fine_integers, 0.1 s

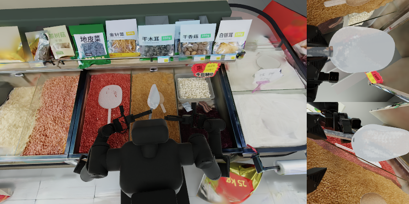R 351 -136 154, 32 90 -29, 48 -42 -77, 59. L 390 -17 187, 29 -96 -1, -45 -15 88, 24. Camera -195 -9 1281, 52 -3 -85, -8 -100 -1
35080,-13587,15405,-19036,-2767,-6711,5895,39013,-1665,18717,16060,-1577,6182,2434

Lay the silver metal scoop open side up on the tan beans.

35477,-8394,17771,-17185,-1909,-6381,4788,40377,5,20395,14125,-667,5899,44
